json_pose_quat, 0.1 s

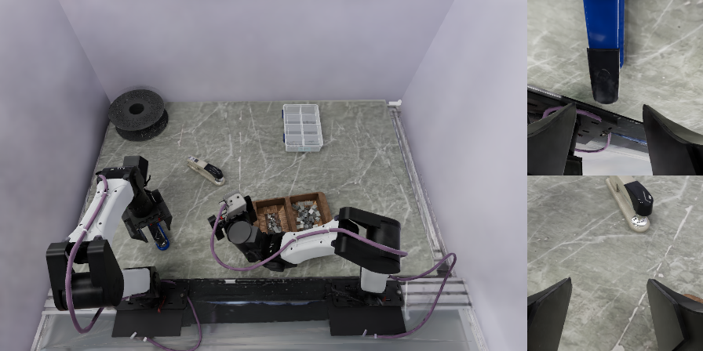R 214 99 107, 83 50 -24, 53 -85 4, 72. L 164 300 87, 0 1 -100, 52 -85 -1, 64. Camera -177 12 962, 51 -2 -86, -2 -100 2
{"right": {"position": [0.214, 0.099, 0.107], "rotation": [0.155, -0.756, -0.226, -0.595], "gripper": 0.072}, "left": {"position": [0.164, 0.300, 0.087], "rotation": [0.005, -0.963, -0.271, -0.002], "gripper": 0.064}}

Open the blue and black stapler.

{"right": {"position": [0.215, 0.105, 0.114], "rotation": [0.163, -0.749, -0.224, -0.602], "gripper": 0.071}}
